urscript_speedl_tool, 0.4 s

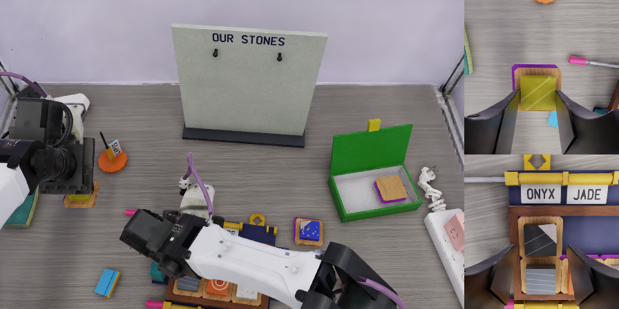R -71 809 296, 8 82 57, 99 1 -14, 58. L -288 711 386, 0 87 49, 100 0 0, 40. Camera 861, 0 84 54, 100 -1 0

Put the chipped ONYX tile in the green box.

speedl(in_tool([-0.001, -0.001, 0.000, 0.00, 0.00, 0.00]), a=5) # right
rq_move(83) # right
speedl(in_tool([0.000, 0.000, 0.000, 0.00, 0.00, 0.00]), a=5) # left
rq_move(255) # left
